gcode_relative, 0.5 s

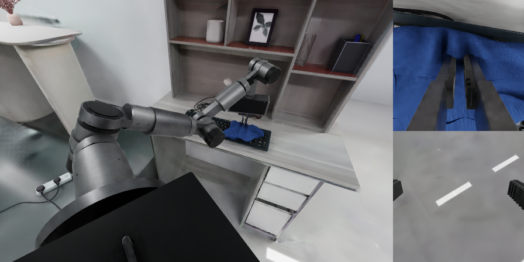R 662 -402 -149, 76 -2 -65, -2 -100 1, 92. L 670 479 43, 16 9 -98, 67 -74 4, 7. Base. Head 57 39. Camera 115 49 540, 43 65 -63, 84 -54 1

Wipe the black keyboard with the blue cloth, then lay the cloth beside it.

T2 G91 G1 X-15.9 Y23.8 Z0.1 A0.0 B0.0 C0.0 S2.4
